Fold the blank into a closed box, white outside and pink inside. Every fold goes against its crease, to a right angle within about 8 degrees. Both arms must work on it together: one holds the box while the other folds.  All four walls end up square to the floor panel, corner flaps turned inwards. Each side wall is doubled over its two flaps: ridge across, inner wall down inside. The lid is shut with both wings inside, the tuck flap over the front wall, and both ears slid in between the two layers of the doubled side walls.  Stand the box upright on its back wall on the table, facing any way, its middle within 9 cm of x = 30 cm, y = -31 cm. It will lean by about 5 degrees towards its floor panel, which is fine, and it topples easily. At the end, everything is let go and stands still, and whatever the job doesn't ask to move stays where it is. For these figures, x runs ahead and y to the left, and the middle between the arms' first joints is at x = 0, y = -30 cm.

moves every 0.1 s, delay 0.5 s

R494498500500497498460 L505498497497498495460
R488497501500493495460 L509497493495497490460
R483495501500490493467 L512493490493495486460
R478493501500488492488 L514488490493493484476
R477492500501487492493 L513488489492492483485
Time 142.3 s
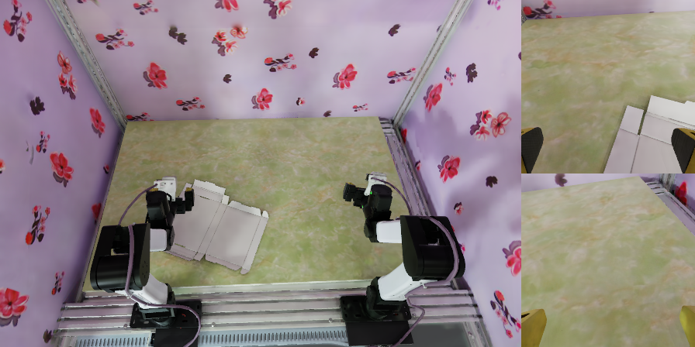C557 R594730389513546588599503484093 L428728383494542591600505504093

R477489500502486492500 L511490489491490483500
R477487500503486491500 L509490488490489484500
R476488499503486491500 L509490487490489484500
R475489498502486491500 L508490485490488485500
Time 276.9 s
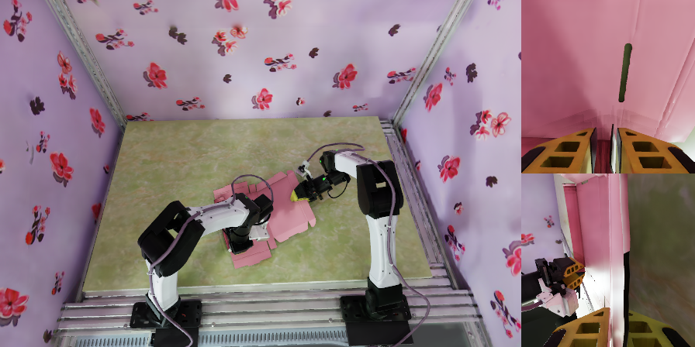C557 R529735376416544469542590514002 L483744336485599496535501406023

R499499502
R500499502
R500499502
R500499502
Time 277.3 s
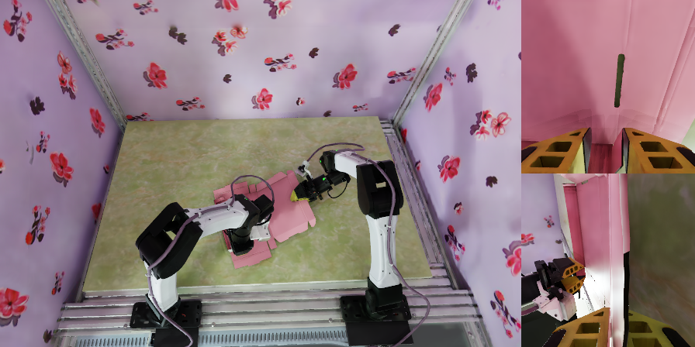C557 R529735376416544469542590514002 L484744336487599496535501406023

R500499502
R500499502
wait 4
L499500500500500499486
L499499500501500497486
L499499500502500495492
L501498501502500493500
R500492498507501501499 L503498503509501496500
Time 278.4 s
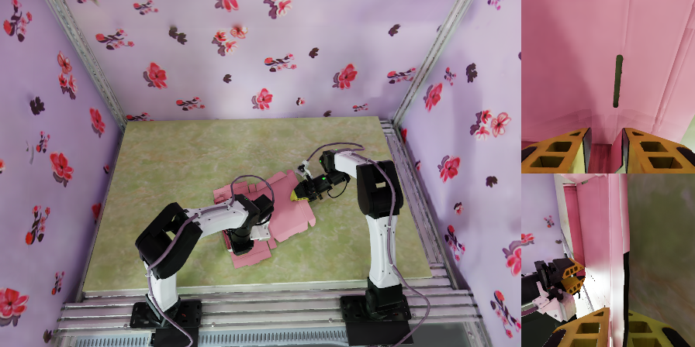C557 R529734376416544469541590514002 L484744336487599497535501406023

R501485495514501503499 L503499504515501500500
R502478491520500505499 L503499505520500503500
R503472493525500505499 L503499508524499505500
R503470496528500506499 L502498513527497505500
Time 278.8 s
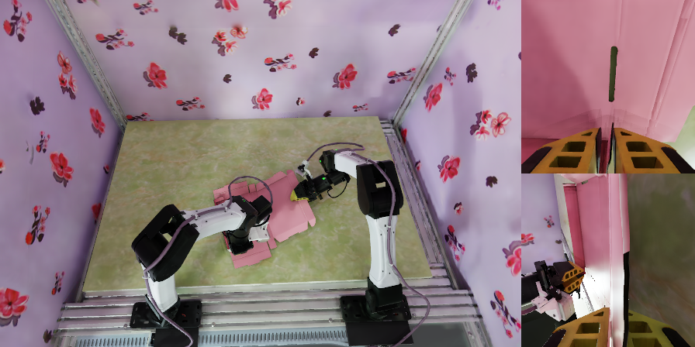C557 R529734376416544469541590514002 L484743335490599498535501406009

R502470496529500506499 L500497517528496505500
R501477499522499505499 L500496517523496504500
R501479500522499506499 L501496519523495504500
R502481499521499506499 L501496519523495504500
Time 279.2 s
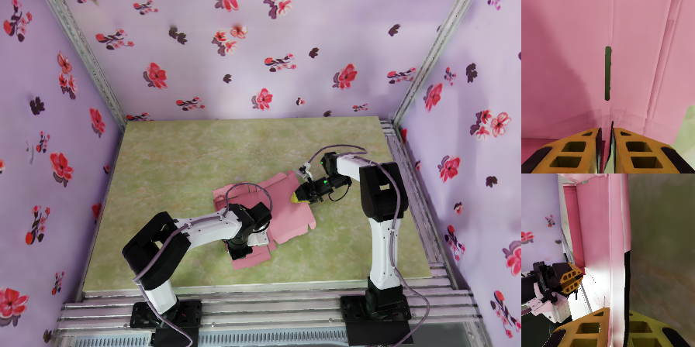C557 R529732373414544474538589524002 L484743332490599509532512406009

R502482495519500506499 L500496516521496504500
R502479497520500506499 L499497516521497504500
R503479499521500507499 L498498517521496505500
R503480499521500508499 L498498516521496505500
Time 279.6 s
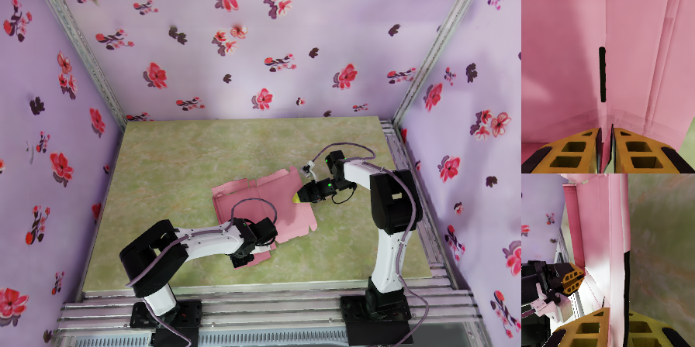C557 R529726372412545482535584541002 L484743333484595527532531410009

R503480499522499509499 L498498517522497506500
R504480499524499509499 L497501517523497507500
R504481500522500508499 L496502516521497507500
R503483502518500506499 L497502514516497506500
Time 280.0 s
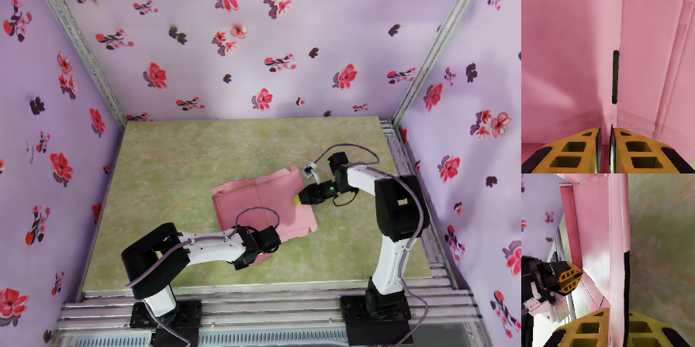C557 R530724369411544488532579552002 L484743335481589541531545416009

R503484504514500505499 L498500513512497504500
R503486504510500504499 L499500511510497503500
R503488502508500503499 L499500509508498502500
R503488501507501503499 L500501508507499502500
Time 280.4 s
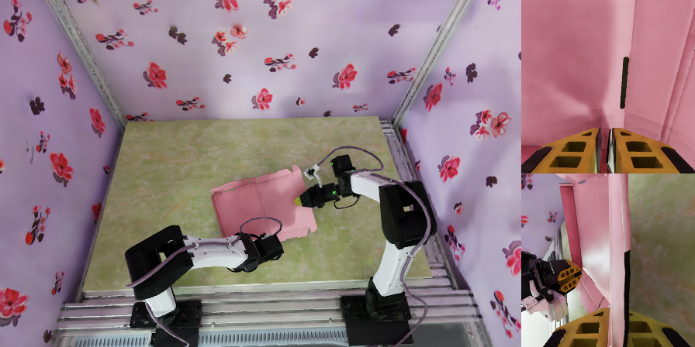C557 R530722367408539493526573563002 L484743337477581554529559424009

R503489500506501503499 L500501507506499503500
R502492499504500502499 L499502505505499503500
R500495499 L499500504504499502500
L501498503
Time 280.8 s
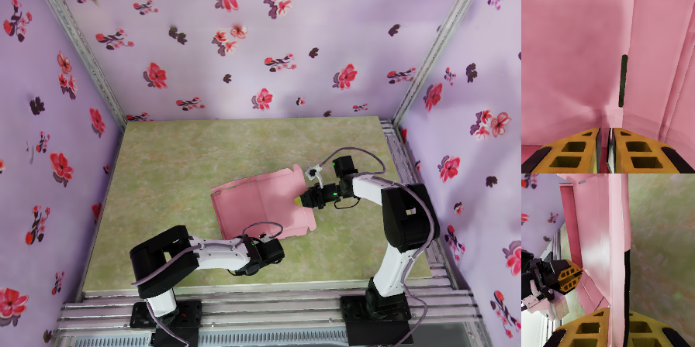C557 R530721368408538495525569568002 L483742338475578558530563428009

L501498502
hold
hold
hold
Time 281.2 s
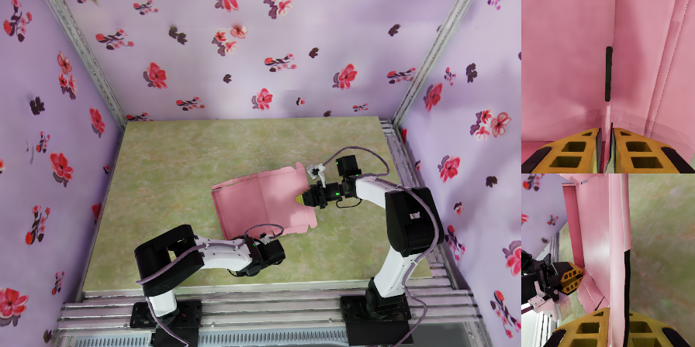C557 R531719369407537498524565572002 L483743339472575560528566431009

hold
L504492493
L507484486
R500499498505500502499 L508476480
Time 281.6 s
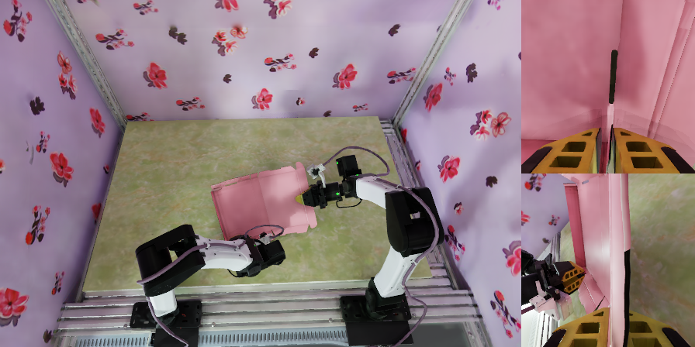C557 R531718368407536498524565572002 L483743340472573562529568432009

R501496496512500505499 L507470478
R502494495518499507499 L500469481493500497537
R502491500523500508499 L494468485487500493537
R501489505526500508499 L492469487481501490520
R501490505527500508499 L494472486477503489500
R501490507526500508499 L495478485476505491500
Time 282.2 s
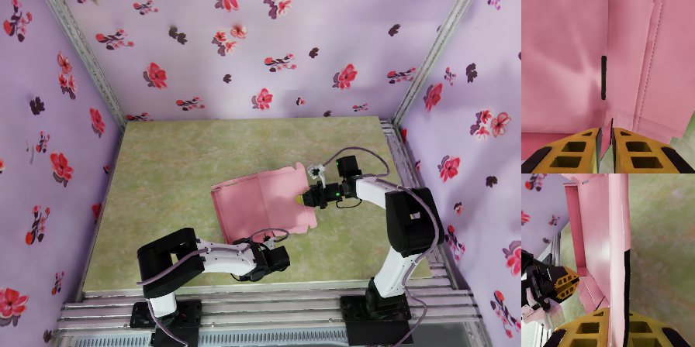C557 R531719367406535498523564573002 L487739335474573563527568432009

R501491508524501507499 L496482484477507492500
R501491509521501506499 L498485484479507493500
R501492509515501504499 L499488487484506495500
R501493509510501503499 L501488488486506494500
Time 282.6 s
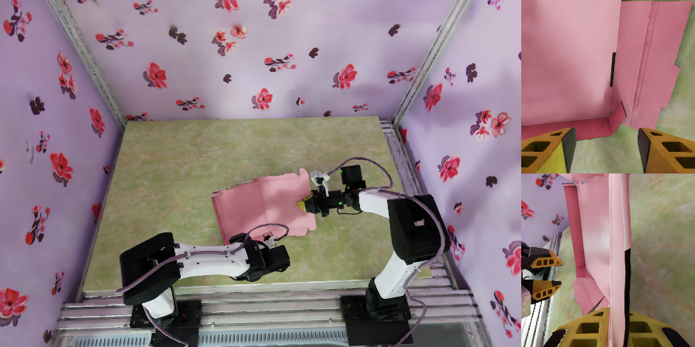C557 R532719364404527503517550585002 L487730332482581556534558426045

R501497508505502501499 L501487488487506494500
R501500506 L500485489487505492500
R501503504 L501482490487505492500
R501503504 L501483490487505492500
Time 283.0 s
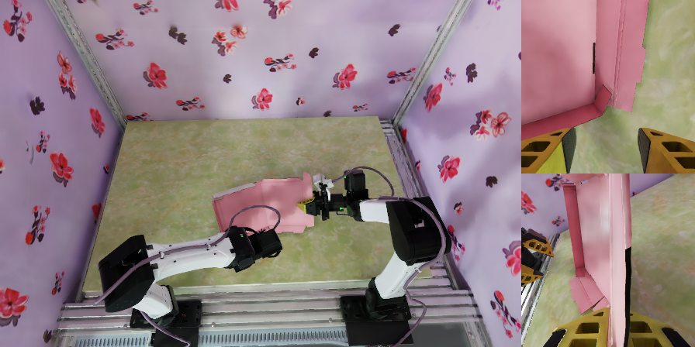C557 R532717364402520507513534593002 L486727330489590542536544417045

R501503504 L502486491489504493500
R501504504 L502489491492504494500
R501504503 L502490492494504495500
R501505503 L502490493495503495500
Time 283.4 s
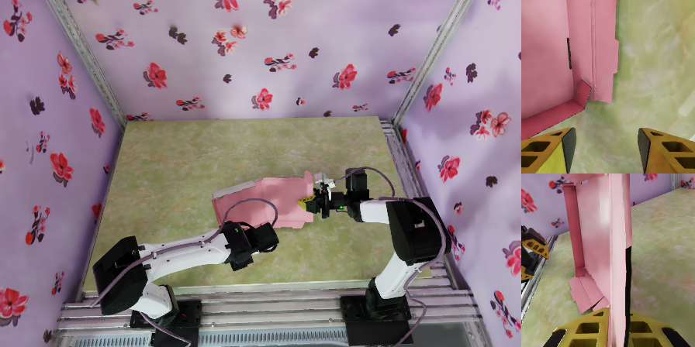C557 R532716365402518507512529595002 L485725329493593535535535413045

R501505502 L502490494496503496500
R501505502 L502490495496502496500
R500504502 L502491496497502496500
R500503501 L502494498498501497500
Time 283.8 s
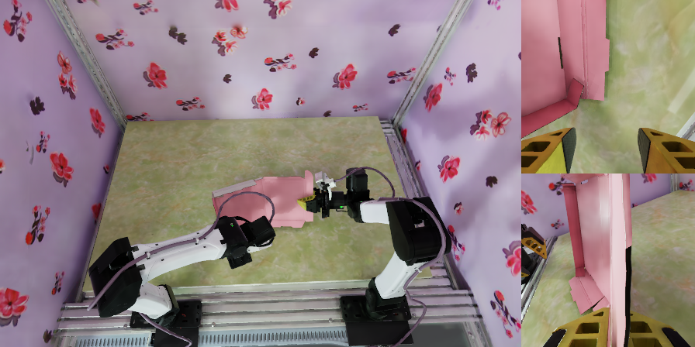C557 R532715365402517508513529595002 L485724328495595530535529411045

L500498498
hold
hold
hold
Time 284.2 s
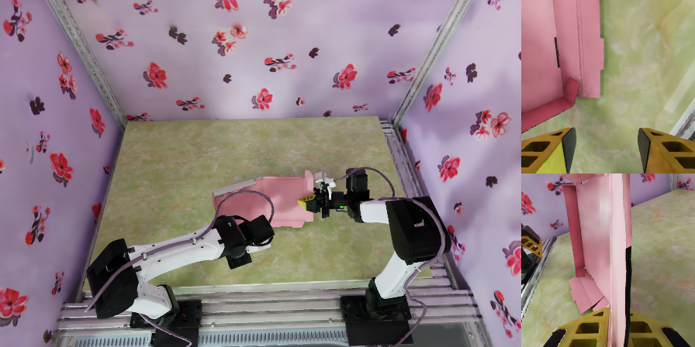C557 R532716365402518509514530594002 L486722327499596528534526410045

hold
R499500500492499498499
R499499501485500496499
R498499504479500493499
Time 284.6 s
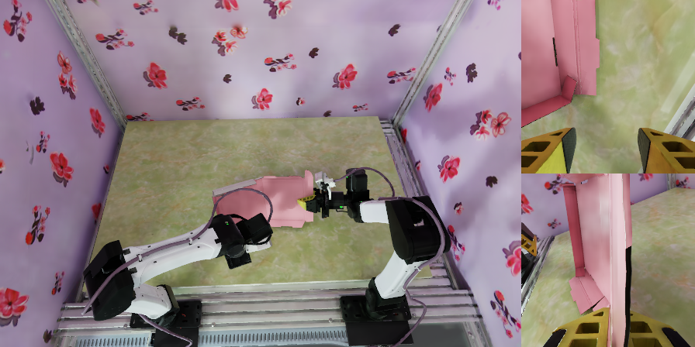C557 R532716366402518509515530594002 L486722326500597526534524409045

R498497506477500492499
R497500503476500492499
R497505499473499491499
R496510498471499491499
R496511498471499491499
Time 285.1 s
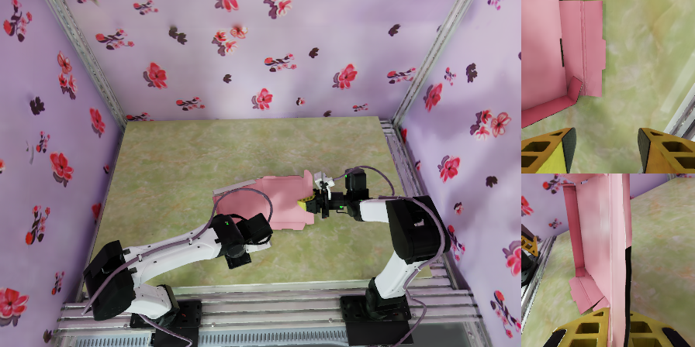C557 R532717366403522508516540590002 L486722326500597526534524409045

R495510496472498491499
R494509496472498492499
R493510497472498492499 L507502506499500499500
R493511496471498492499 L513503512497500497500
